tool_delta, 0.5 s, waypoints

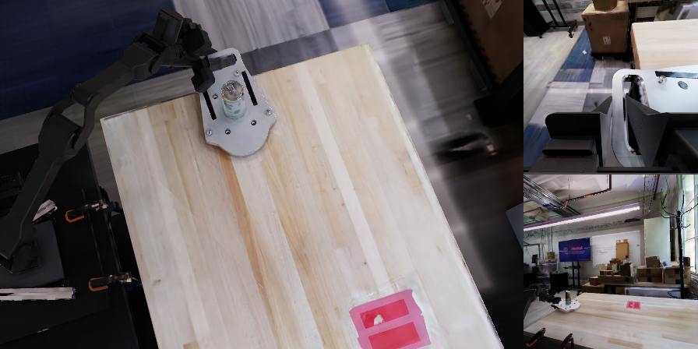R -125 1232 703, 71 63 32, 37 7 -93, 17. Camera 1281, 0 96 30, 100 0 0

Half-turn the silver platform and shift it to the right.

R508497496501502500493
